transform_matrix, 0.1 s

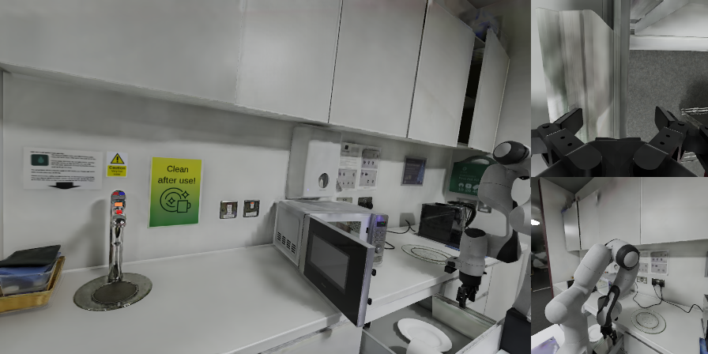R 213 -19 -79, 0 -16 -99, 0 -99 16, 85. Camera -194 1327 489, 84 -53 -10, -52 -85 10
matrix: 1.000 0.001 -0.004 0.213 0.000 -0.987 -0.163 -0.019 -0.004 0.163 -0.987 -0.079; gripper: 0.085

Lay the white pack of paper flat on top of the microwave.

matrix: 1.000 -0.003 -0.001 0.214 -0.003 -1.000 -0.030 -0.036 -0.001 0.030 -1.000 -0.081
